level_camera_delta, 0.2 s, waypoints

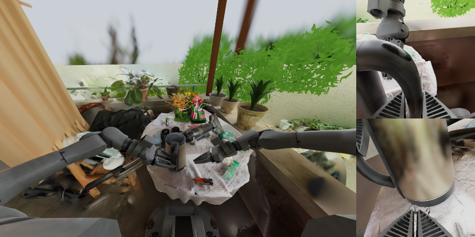R 111 544 409, -80 59 7, 28 27 92, 4. L -28 472 344, 86 50 -5, -5 0 -100, 25. Base. Camera 625, 0 50 87, 100 0 0

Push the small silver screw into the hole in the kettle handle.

R483503488478515510496 L500500500500500500493 B500500500
